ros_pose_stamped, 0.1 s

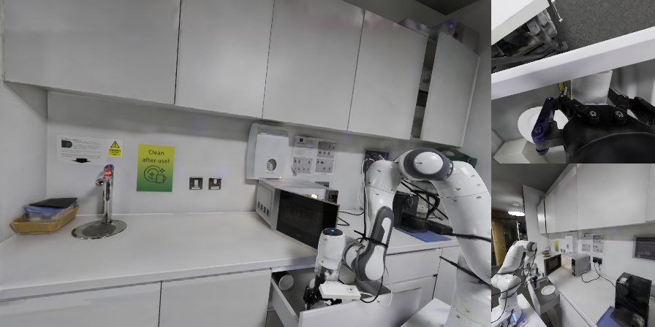R 332 290 -152, 0 1 -100, 43 90 1, 88. Camera -119 958 480, 86 -50 -9, -49 -87 10
pose: {position: {x: 0.3324, y: 0.2900, z: -0.1517}, orientation: {x: -0.219, y: -0.976, z: -0.003, w: 0.001}}
gripper: {position: 0.0876}

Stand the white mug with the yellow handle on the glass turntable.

pose: {position: {x: 0.3337, y: 0.2937, z: -0.1628}, orientation: {x: -0.220, y: -0.976, z: -0.002, w: 0.001}}
